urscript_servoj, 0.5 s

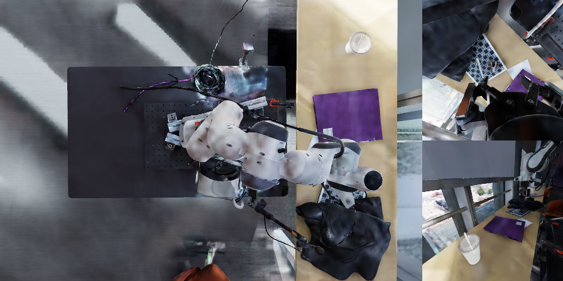R joints -39 16 22 -123 -11 139 -48, 543 -163 170, 0 0 -100, -63 78 0, 85. Camera -12 -57 2005, 0 1 -100, 100 2 0
servoj([-0.6765, 0.2863, 0.3902, -2.1466, -0.1834, 2.4192, -0.8447])
rq_move(0)

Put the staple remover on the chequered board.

halt
